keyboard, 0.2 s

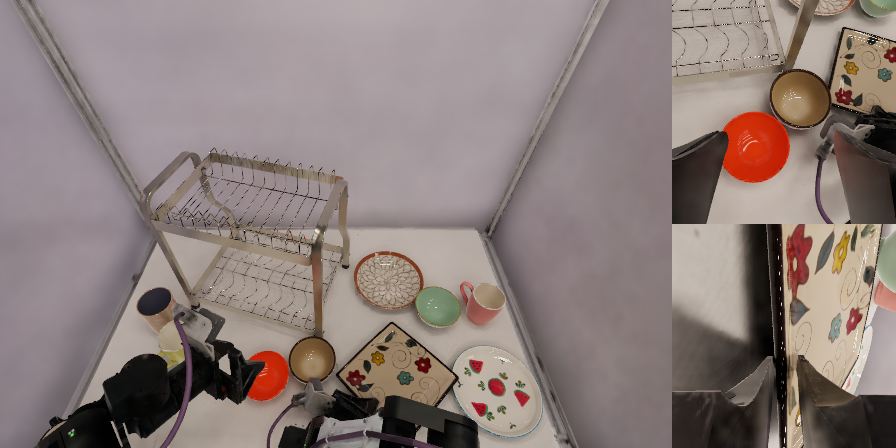R 75 858 237, 34 54 77, 39 -83 41, 14. L -178 621 261, 53 33 78, 85 -18 -50, 77. Camera 877, 0 72 69, 100 0 0

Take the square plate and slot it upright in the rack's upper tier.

R> a1 x14 L> x1
